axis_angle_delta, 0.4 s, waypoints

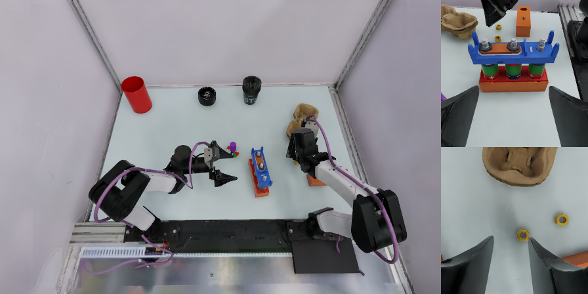R 305 -273 97, 73 -18 -66, -23 -97 0, 45. L 210 0 153, 11 -99 -4, -99 -11 1, 87. Camera -183 30 969, 51 1 -86, 0 -100 -2

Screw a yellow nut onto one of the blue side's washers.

right position: -0.4 -2.2 -3.7; rotation: -0.08 -0.13 -0.99 6.0; gripper: 4.5
left position: 0.0 0.0 0.0; rotation: -0.32 -0.92 -0.23 0.3; gripper: 8.8
